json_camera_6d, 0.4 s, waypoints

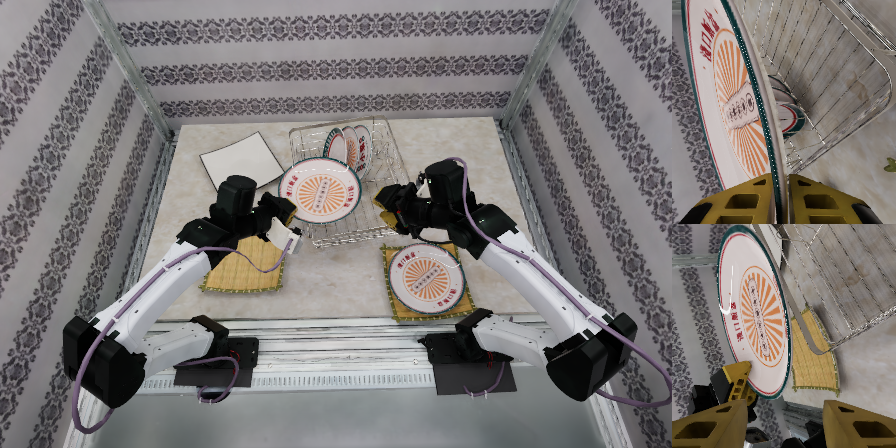R 98 -34 804, -68 -11 72, 47 70 55, 35. L -102 -30 858, 59 -21 78, -40 77 50, 4. Camera 939, -2 -51 -86
{"right": {"position": [0.098, -0.034, 0.804], "rotation": [0.565, -0.710, 0.421, 0.465, 0.695, 0.548], "gripper": 0.035}, "left": {"position": [-0.102, -0.030, 0.858], "rotation": [0.704, 0.607, -0.367, -0.399, 0.767, 0.503], "gripper": 0.004}}

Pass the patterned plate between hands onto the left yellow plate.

{"right": {"position": [0.098, -0.034, 0.805], "rotation": [0.564, -0.710, 0.422, 0.465, 0.696, 0.547], "gripper": 0.035}, "left": {"position": [-0.096, -0.033, 0.851], "rotation": [0.683, 0.619, -0.388, -0.377, 0.754, 0.538], "gripper": 0.000}}
